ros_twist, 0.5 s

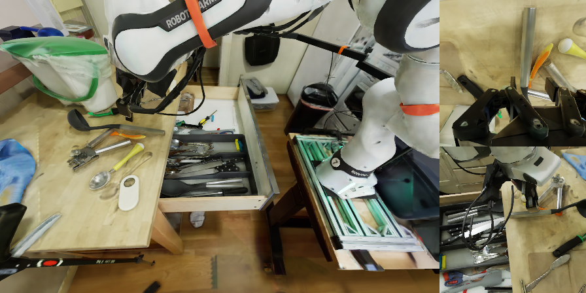R 787 -72 96, 33 -1 -94, 4 100 0, 50. Camera 507 336 431, -3 -65 -76, -100 -2 6

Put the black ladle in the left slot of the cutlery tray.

twist: {linear: {x: 0.058, y: -0.010, z: -0.108}, angular: {x: 0.01, y: -0.01, z: 0.01}}
gripper: {position: 0.036}
